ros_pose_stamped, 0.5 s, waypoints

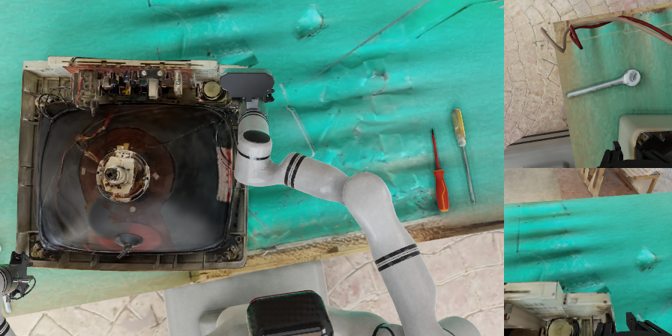R 521 -52 118, 54 -15 -83, -16 -98 7, 22. L 200 473 114, 1 -2 -100, 99 -15 2, 21. Camera 253 97 1449, 7 -9 -99, -15 -99 8
right_pose: {position: {x: 0.5213, y: -0.0522, z: 0.1178}, orientation: {x: 0.954, y: -0.070, z: 0.286, w: 0.055}}
right_gripper: {position: 0.0224}
left_pose: {position: {x: 0.2000, y: 0.4732, z: 0.1137}, orientation: {x: 0.759, y: 0.651, z: -0.002, w: 0.013}}
left_gripper: {position: 0.0206}

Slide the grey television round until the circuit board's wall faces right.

right_pose: {position: {x: 0.5154, y: -0.0897, z: 0.1198}, orientation: {x: 0.952, y: -0.090, z: 0.276, w: 0.096}}
right_gripper: {position: 0.0168}
left_pose: {position: {x: 0.2307, y: 0.4623, z: 0.1157}, orientation: {x: 0.766, y: 0.641, z: 0.019, w: 0.041}}
left_gripper: {position: 0.0173}
